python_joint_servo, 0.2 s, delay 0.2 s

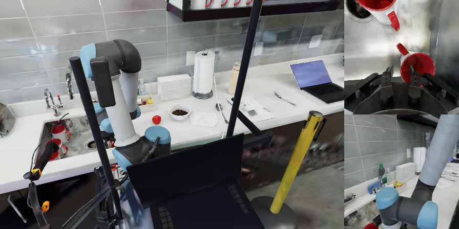R joints -159 -67 141 -162 -95 20, 298 237 -57, 0 -9 -100, 2 -100 9, 39. Camera -750 141 885, 78 -22 -58, -27 -96 0
arm.servo_j([-2.771, -1.170, 2.466, -2.833, -1.657, 0.354])
arm.gripper.move(0.039)

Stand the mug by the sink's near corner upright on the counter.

arm.servo_j([-2.773, -1.136, 2.467, -2.867, -1.659, 0.355])
arm.gripper.move(0.000)
